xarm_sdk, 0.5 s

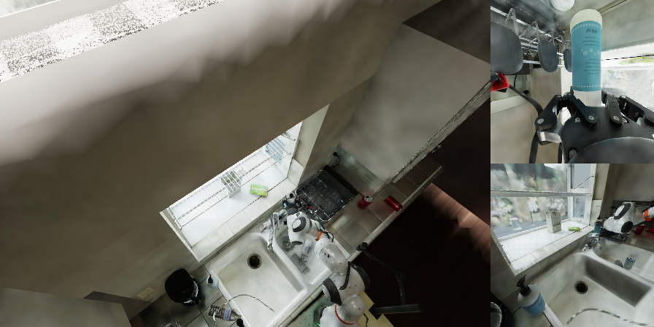R 699 -228 181, 80 -57 -19, 58 81 0, 59. Camera 271 438 1754, 45 -30 -84, -56 -83 0
arm.set_servo_cartesian([699.1, -228.0, 181.4, 178.9, 78.9, 143.2])
arm.set_gripper_position(570)

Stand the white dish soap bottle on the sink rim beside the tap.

arm.set_servo_cartesian([703.0, -231.5, 168.6, 179.7, 78.4, 144.1])
arm.set_gripper_position(184)
